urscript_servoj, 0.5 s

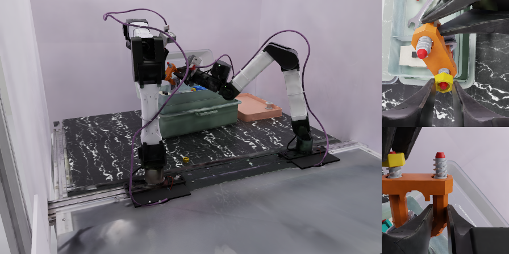R joints 50 105 58 66 2 -52, 374 84 290, 64 70 32, 29 -61 74, 17. L joints -6 90 100 -65 50 68, 347 158 304, 29 -79 -54, -94 -14 -30, 21. Camera -919 553 583, 86 -35 -37, -38 -93 0
servoj([0.8690, 1.8395, 1.0158, 1.1596, 0.0388, -0.8996]) # right
rq_move(208) # right
servoj([-0.1078, 1.5658, 1.7458, -1.1360, 0.8643, 1.1810]) # left
rq_move(194) # left

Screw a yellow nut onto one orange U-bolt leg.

servoj([0.8690, 1.8395, 1.0158, 1.1585, 0.0402, -0.8996]) # right
rq_move(255) # right
servoj([-0.1140, 1.6019, 1.7818, -1.2999, 0.8713, 1.8172]) # left
rq_move(255) # left
